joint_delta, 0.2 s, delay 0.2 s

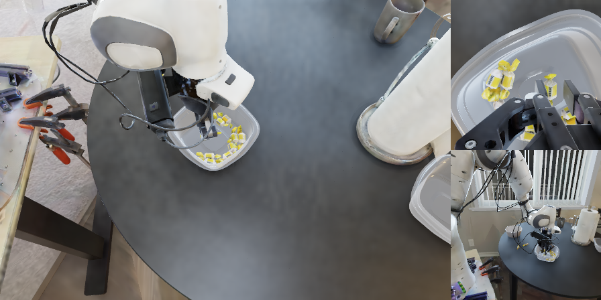R joints -4 27 0 -127 1 153 -15, 541 -39 38, -2 0 -100, -19 98 0, 25. Camera 560 -374 587, 4 46 -89, 100 -7 1

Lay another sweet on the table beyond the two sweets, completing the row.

R506532498516498526509499
